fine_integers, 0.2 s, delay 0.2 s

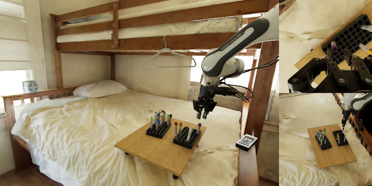R 494 -167 331, 7 7 -100, 47 88 9, 34. Camera 194 599 617, 69 -69 -22, -70 -71 3
49353,-16713,33087,7460,29993,1270,3440

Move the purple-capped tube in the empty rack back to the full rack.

49541,-16318,28647,7507,30083,1290,3447
